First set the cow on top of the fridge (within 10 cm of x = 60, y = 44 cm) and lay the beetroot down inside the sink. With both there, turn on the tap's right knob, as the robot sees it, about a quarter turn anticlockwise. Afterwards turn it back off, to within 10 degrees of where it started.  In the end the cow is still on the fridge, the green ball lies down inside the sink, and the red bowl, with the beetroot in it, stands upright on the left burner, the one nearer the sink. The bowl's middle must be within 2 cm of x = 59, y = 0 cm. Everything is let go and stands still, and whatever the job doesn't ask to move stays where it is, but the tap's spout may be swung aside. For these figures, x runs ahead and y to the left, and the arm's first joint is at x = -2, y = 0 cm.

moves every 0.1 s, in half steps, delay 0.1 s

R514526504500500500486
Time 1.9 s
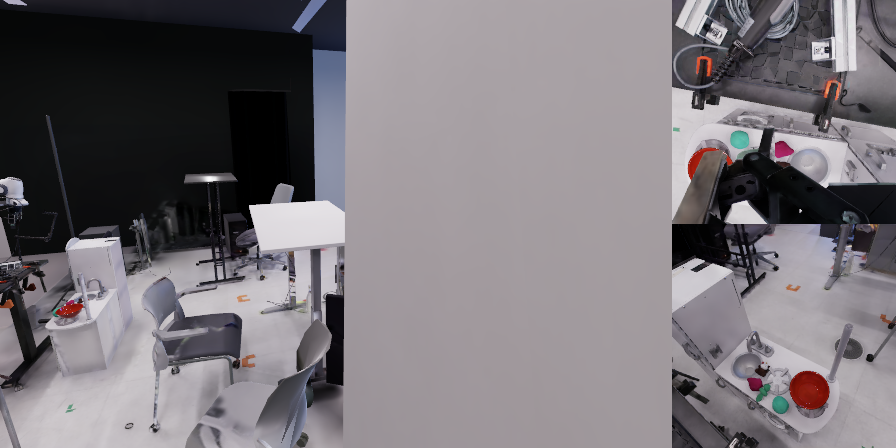C515 R000661821484598492456500590088e000564774

R528554508502500499486
R526552507502500499489
R531568506500502500500
R536576506500502497500
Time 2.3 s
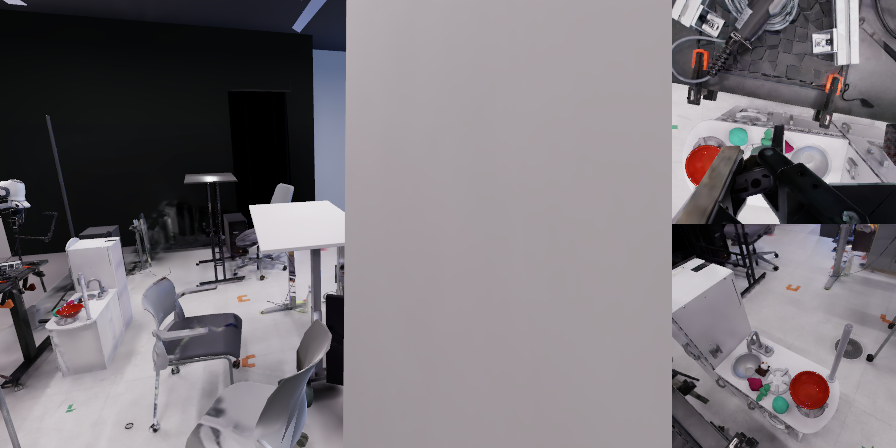C515 R000668822484598493456499590074e000563776

R545584507
R534568503
R535570502
R541574503499502496500
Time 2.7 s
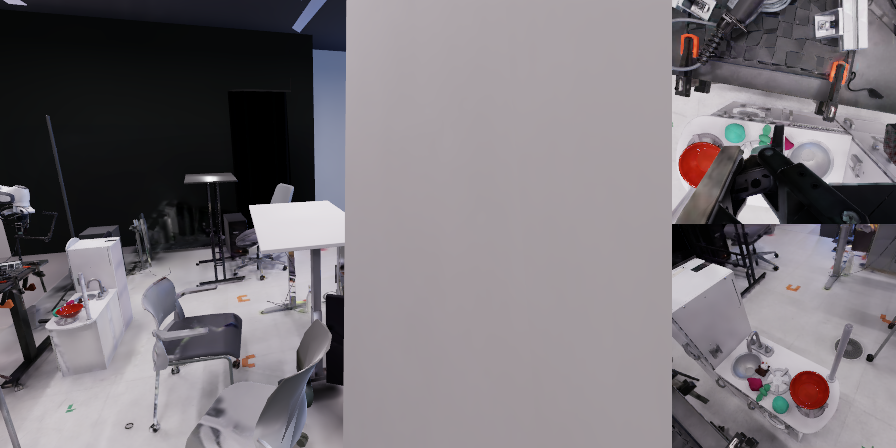C515 R000678824485599494457499590074e000561780

R547582503
R537568501
R537572501
R541574503499502496500
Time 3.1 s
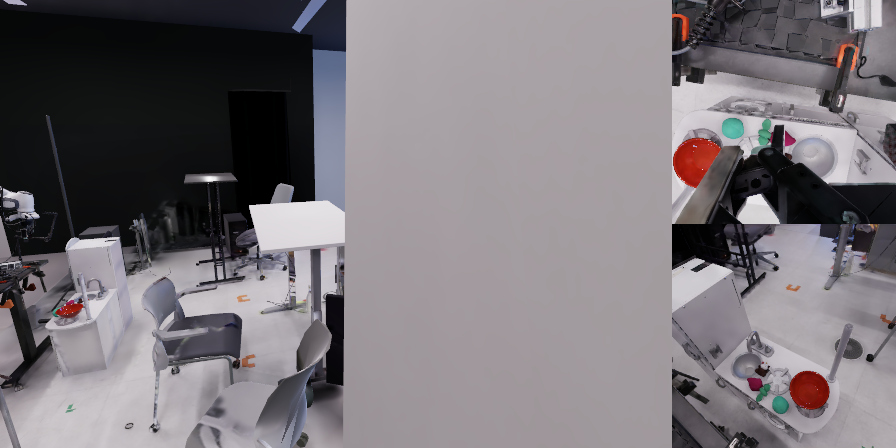C515 R000689826486599495457499590074e000560784

R549582506
R539564504
R541568505
R548572508497502497500
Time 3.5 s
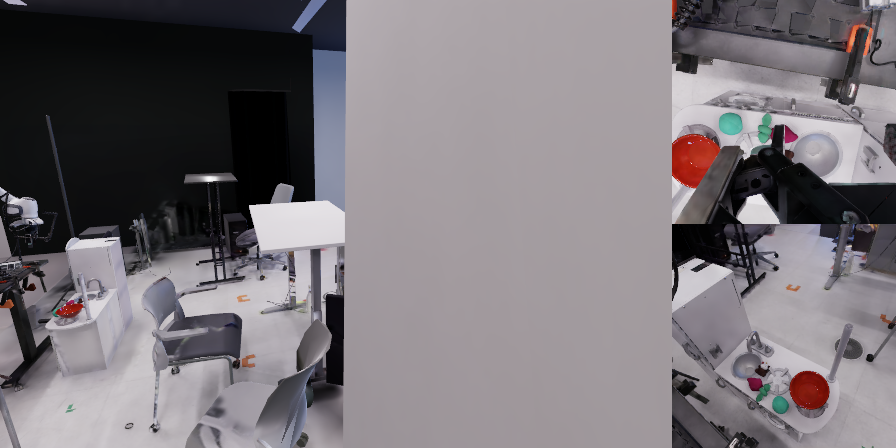C515 R000699827487599495457499590074e000561788

R553580508499502496500
R543566506
R543572506497504497500
R548574508
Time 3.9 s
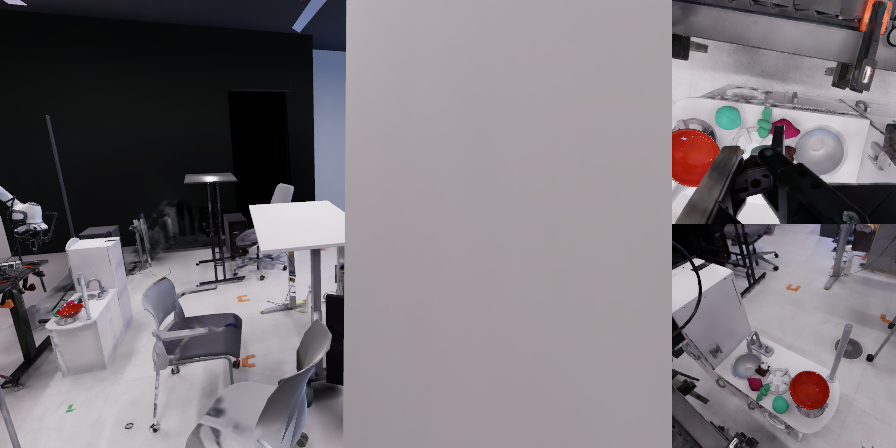C515 R000709828488599496457499590074e000564792

R552582509499504496500
R542568507
R543572506
R548576508499504496500
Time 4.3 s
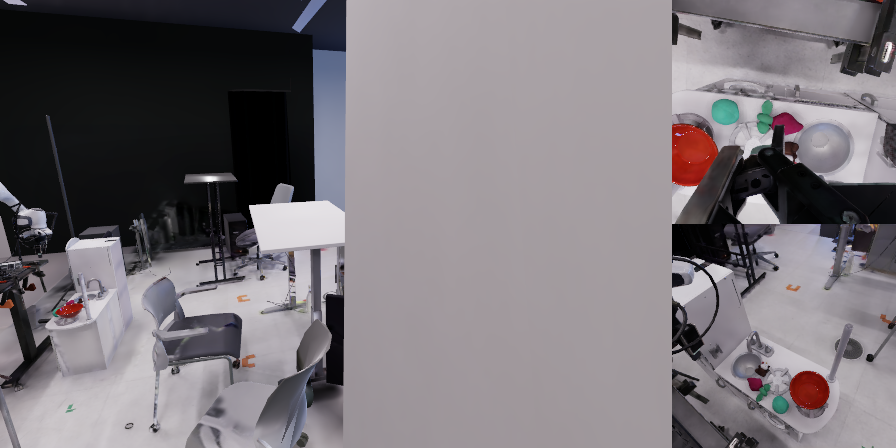C515 R000719830490599496458499591074e000568796

R553584508499504496500
R543568506
R543574506
R546578509499504496500
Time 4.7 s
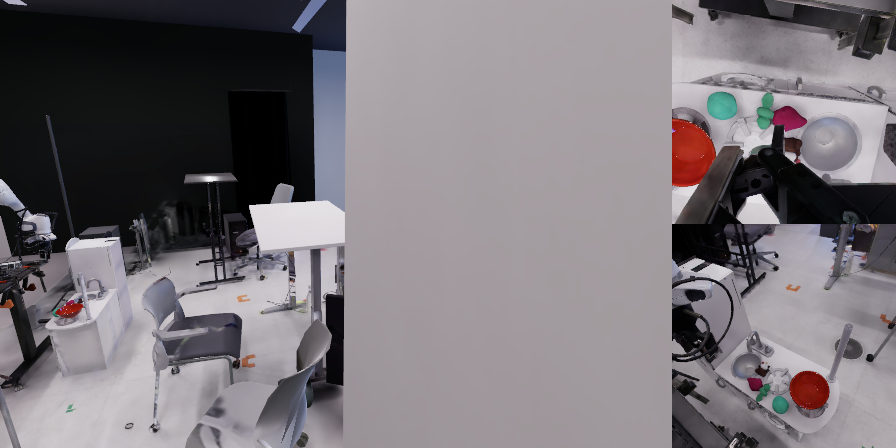C515 R000730831491600497459499591074e000575799

R552586509499504496500
R542570507
R543574509499502496500
R546578512
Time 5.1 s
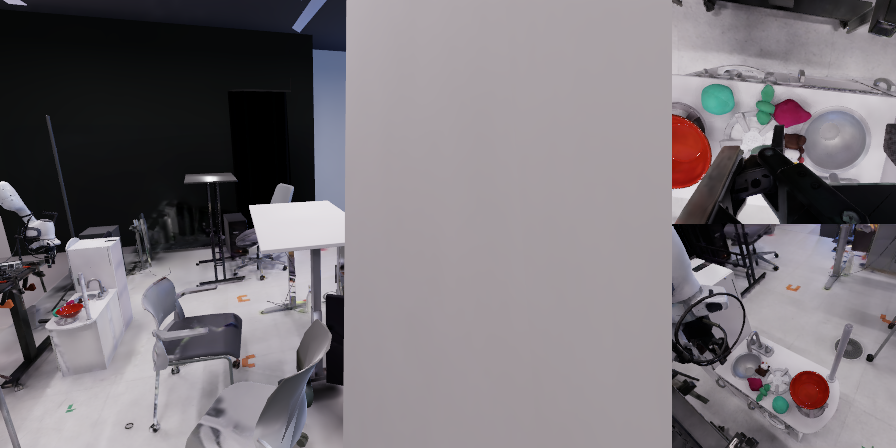C515 R000739832492600497460499591074e000581802

R549586512499502496500
R540570508
R542574510499504496500
R544578510498504494500
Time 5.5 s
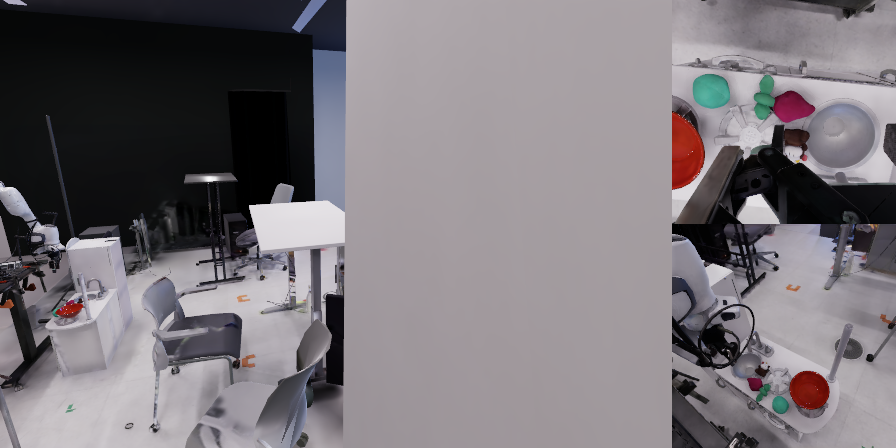C515 R000750833493600498460499592074e000591805

R550586511498504494500
R540570508
R542576510
R544580510499502496500
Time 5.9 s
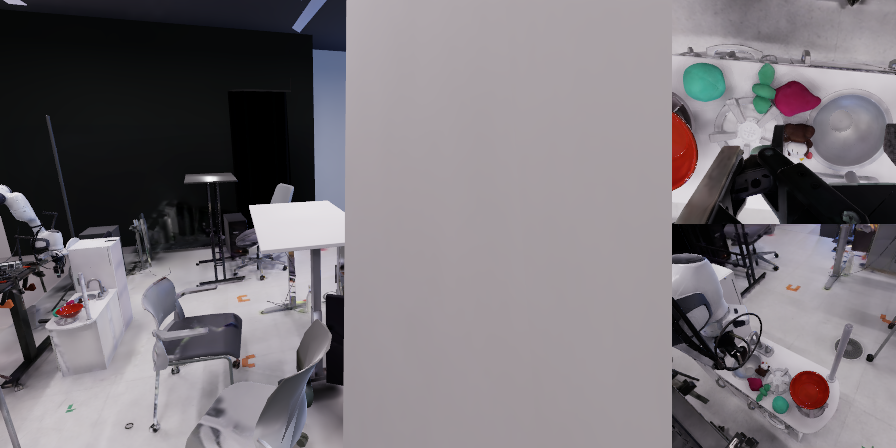C515 R000760835494600499461499592074e000600808

R551588512499502493500
R540572508
R542578507
R543580509
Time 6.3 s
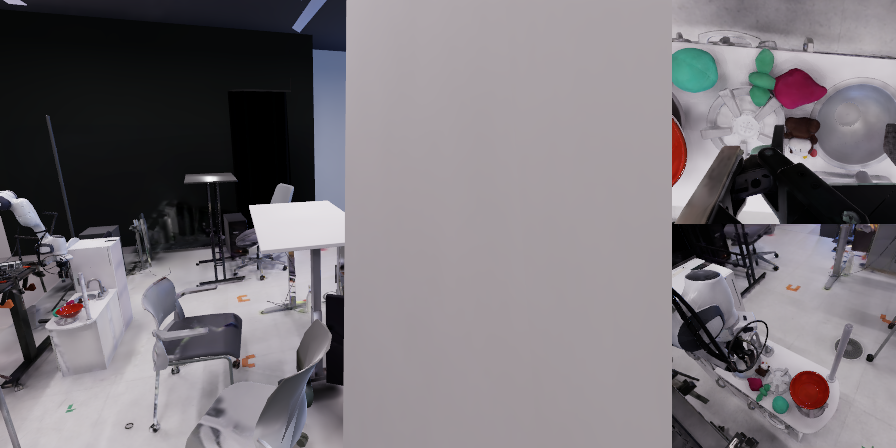C515 R000769836495600499462499592074e000609809

R551588512499502496500
R543572509
R542578507
R542578507499502496500
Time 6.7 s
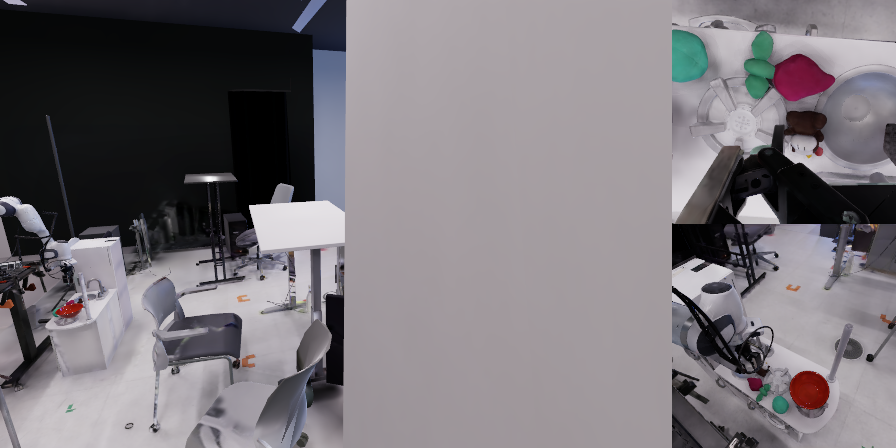C515 R000780838497600500462499593074e000620811

R543576506
R541572505
R528552503
R524544501497502497500
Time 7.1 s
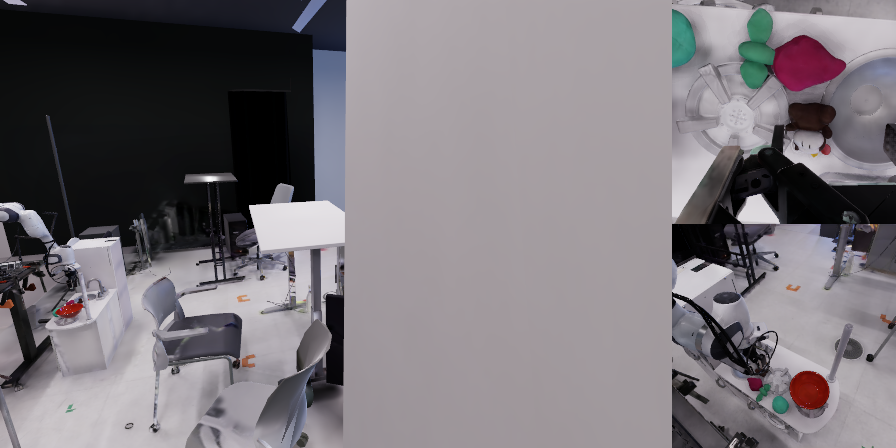C515 R004790839499600501463499593074e000631811

R520536499
R520532499
R517530499
R514528499
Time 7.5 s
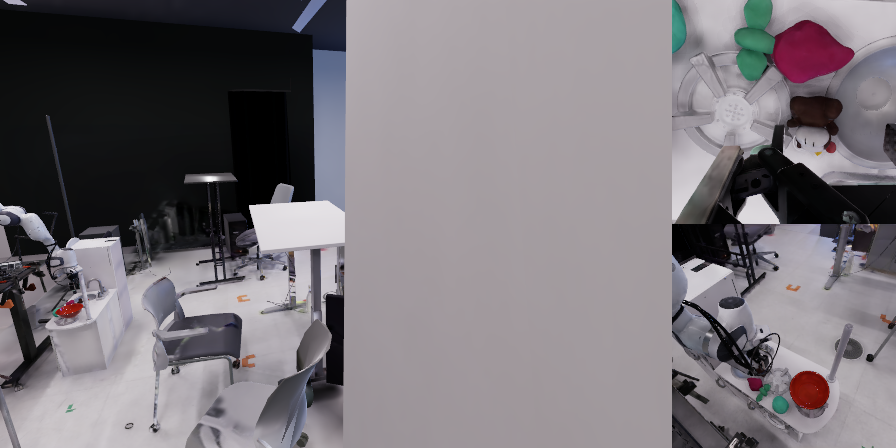C515 R006794840500600501463499593074e000636812

R510528497
R507526496
R507526496
R506522495
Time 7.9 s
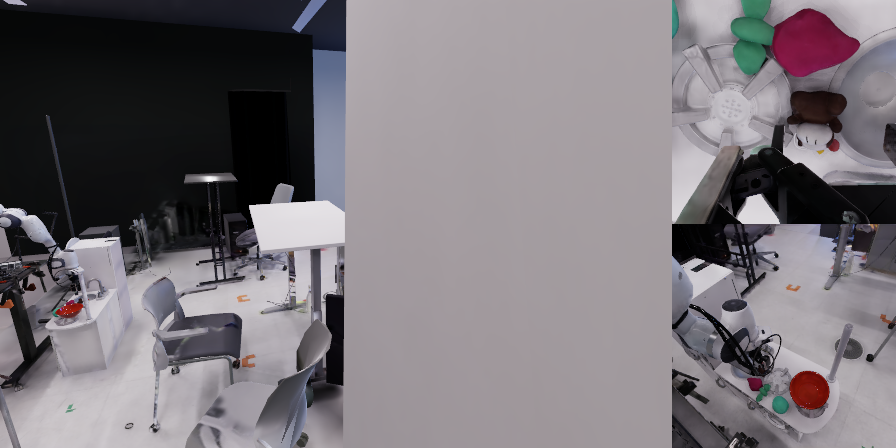C515 R008797841500600501463499593074e000640812

R503516495
R501510494
R499506493
R496504493
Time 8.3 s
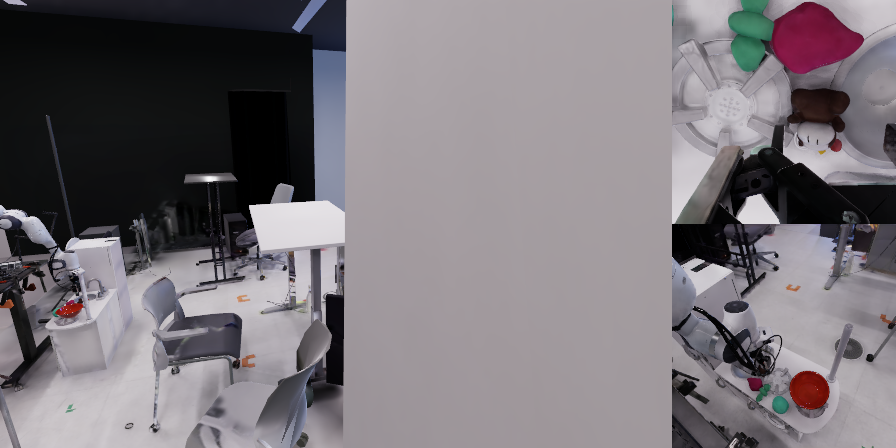C515 R009799841500600501463499593074e000642812

R498504494
R497502497
R499502498
hold
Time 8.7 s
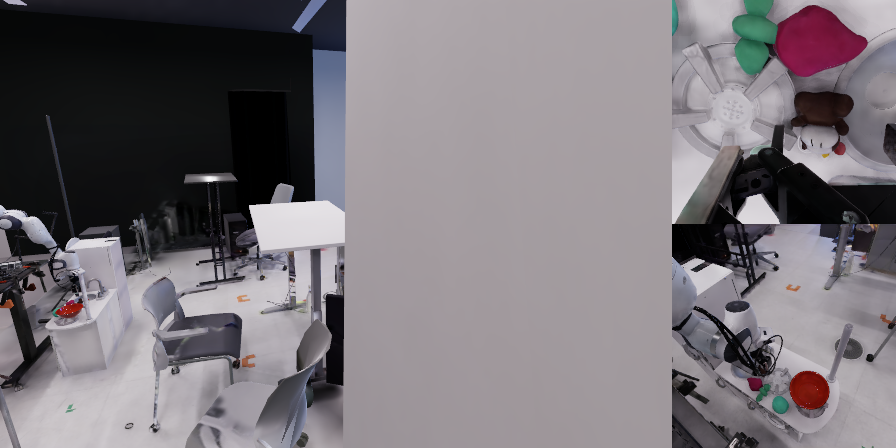C515 R009799840499600500464500593074e000642812

hold
hold
hold
hold
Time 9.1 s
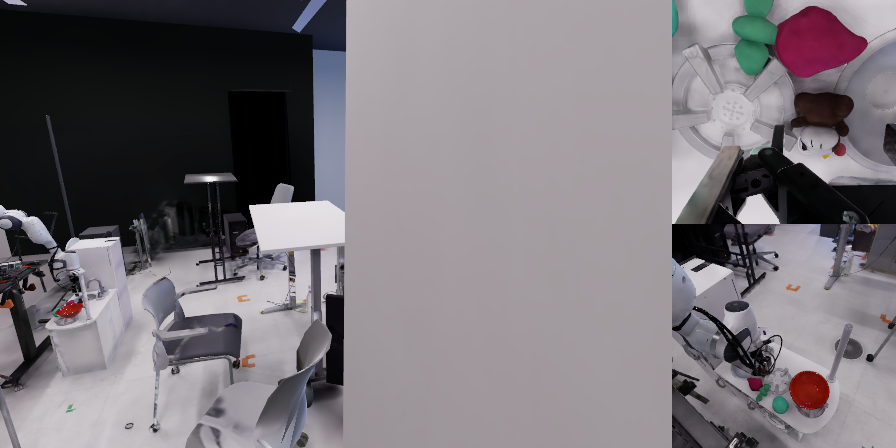C515 R009799840499600499464501593074e000643812

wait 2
R503522500502504499500
R503542500502506499500
R503542500
R506550501
R508548504
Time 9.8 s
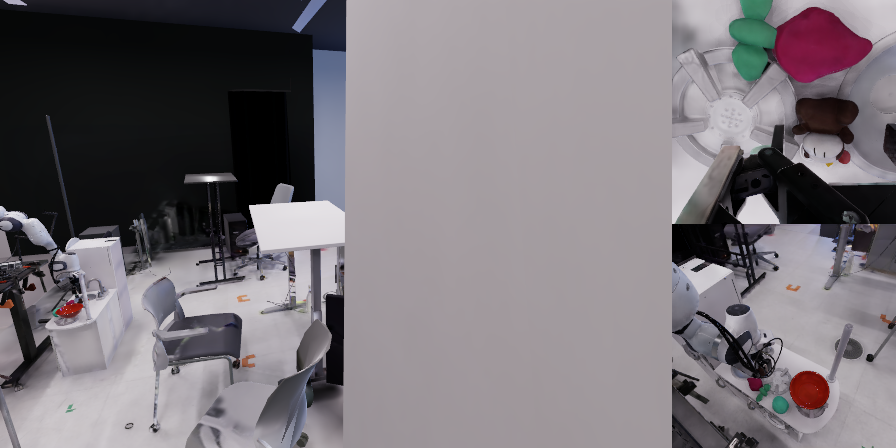C515 R008804840499600499465501594074e000647812

R511544504
R508536504
R508530504
R505526503
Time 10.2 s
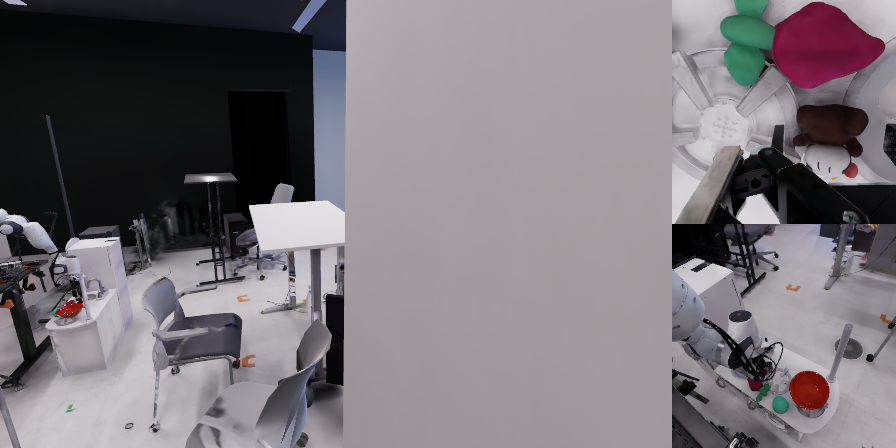C515 R009809840500600499466501594074e000652812

R505524503
R504520502
R504520502
R504520502
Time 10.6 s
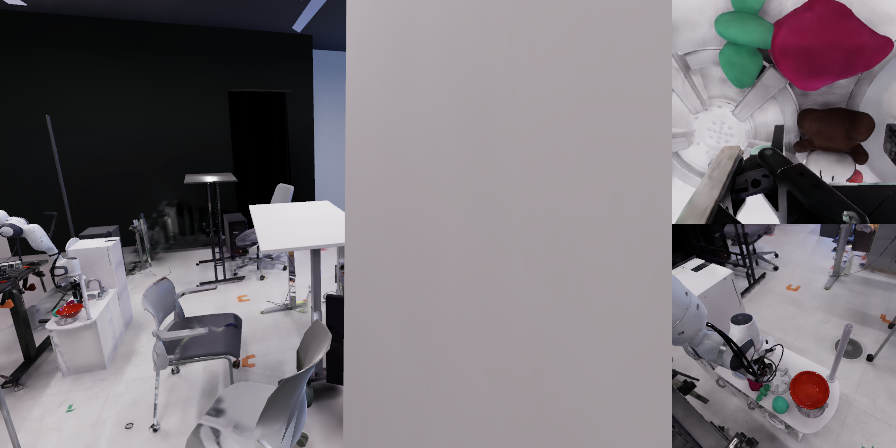C515 R009812840500600499466501594074e000656812

R503518503
R501514502
R501508502
R501504502
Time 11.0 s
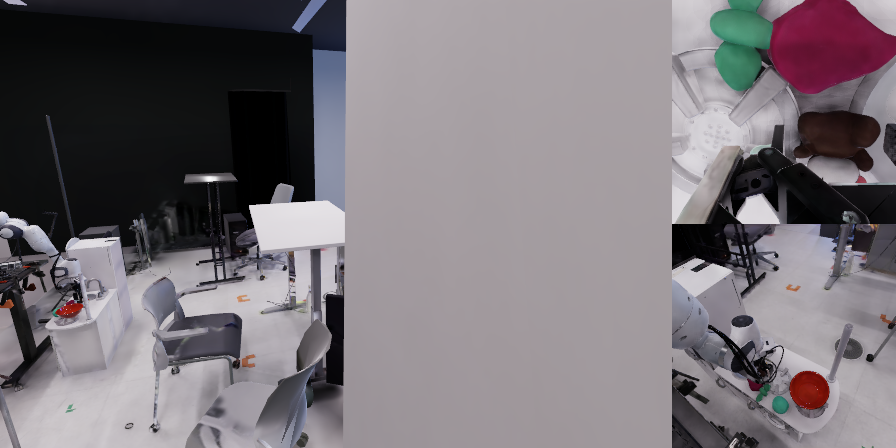C515 R009814840500600499466501594074e000659812

hold
R501502502501502502460
R501502502501502502460
R498502501501502502460
